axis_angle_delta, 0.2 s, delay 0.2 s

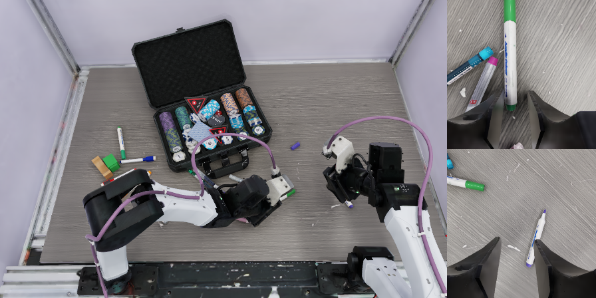R 221 -257 122, 59 40 -70, 65 -75 13, 38. L 188 -82 19, 36 -63 -69, -87 -50 1, 25. Camera -159 8 951, 50 2 -86, -1 -100 -3

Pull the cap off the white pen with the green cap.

right position: 0.0 0.0 0.0; rotation: -0.67 -0.16 0.73 0.1; gripper: 3.8
left position: 0.0 0.4 -0.5; rotation: 0.99 0.04 -0.10 1.5; gripper: 0.0
